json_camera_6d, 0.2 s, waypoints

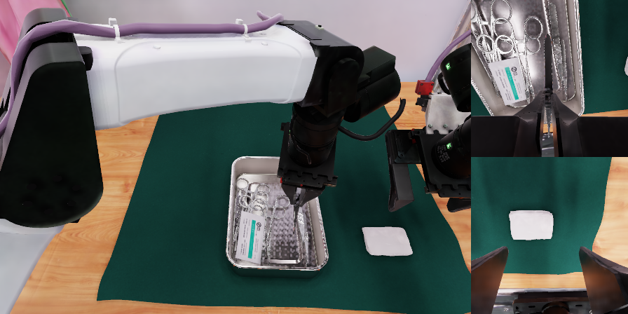R 286 68 473, 2 37 93, 100 1 -3, 84. L 101 62 496, 8 47 88, 97 16 -17, 9. Camera 494, -1 -71 -70
{"right": {"position": [0.286, 0.068, 0.473], "rotation": [0.020, -0.928, 0.373, 1.000, 0.009, -0.029], "gripper": 0.084}, "left": {"position": [0.101, 0.062, 0.496], "rotation": [0.215, -0.871, 0.442, 0.974, 0.157, -0.166], "gripper": 0.009}}

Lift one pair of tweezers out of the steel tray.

{"right": {"position": [0.284, 0.067, 0.474], "rotation": [0.025, -0.932, 0.362, 0.999, 0.014, -0.032], "gripper": 0.085}, "left": {"position": [0.101, 0.062, 0.499], "rotation": [0.227, -0.867, 0.444, 0.971, 0.166, -0.174], "gripper": 0.000}}
